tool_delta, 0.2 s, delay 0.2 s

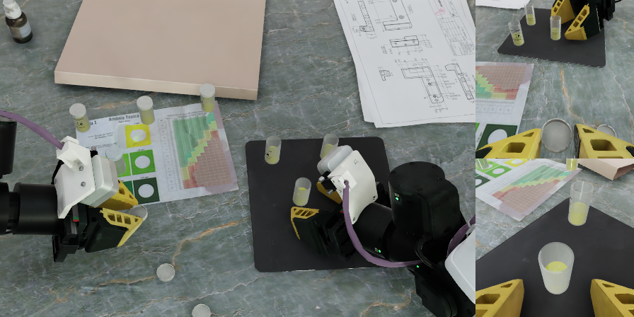R 105 690 388, -65 46 61, 69 0 73, 47. L -123 638 343, 87 44 22, 24 0 -97, 22. Camera 711, 1 83 55, 100 -1 0

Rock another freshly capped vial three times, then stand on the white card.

R499500510499502501501 L500500500500500500478
